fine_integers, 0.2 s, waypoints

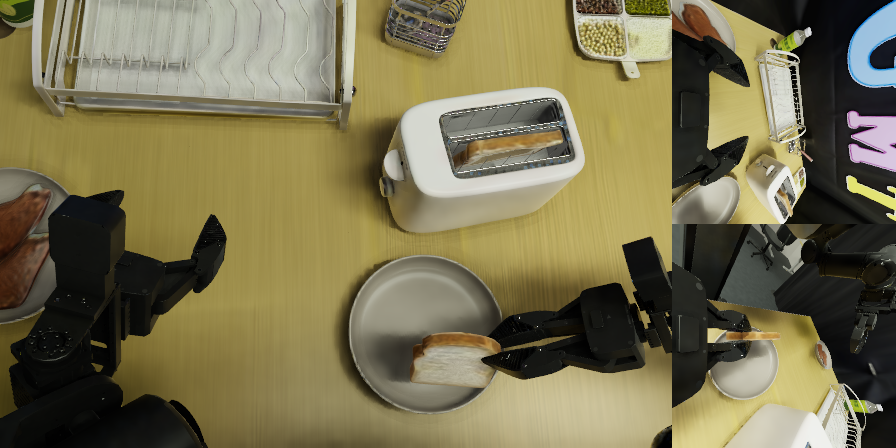R 217 -32 131, -12 83 -55, 93 -9 -35, 12. L 373 330 235, 78 -23 -58, -28 -96 0, 92. Camera 152 211 927, 27 -8 -96, -3 -100 7
21678,-3183,13139,-17652,-13236,-5679,1190,37310,33028,23486,26577,-3730,13668,9240

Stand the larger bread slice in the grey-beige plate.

21712,-3194,13038,-17647,-13264,-5696,984,37436,32669,23632,26498,-4274,13993,9240
